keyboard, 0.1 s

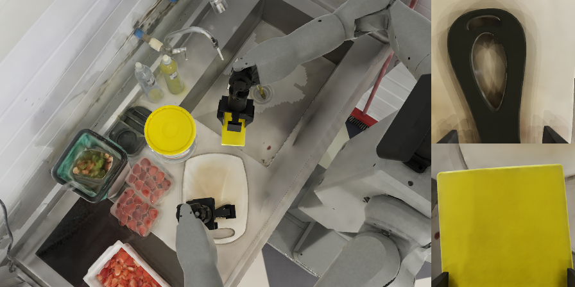R 64 1178 328, -5 90 -43, -99 1 13, 70. L -13 1275 30, 29 96 2, 9 -1 -100, 54. Camera 1499, 0 98 21, 100 0 0

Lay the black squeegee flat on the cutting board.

R> a5 f7 s26 k1 q1 x5 L> a4 r18 s6 z9
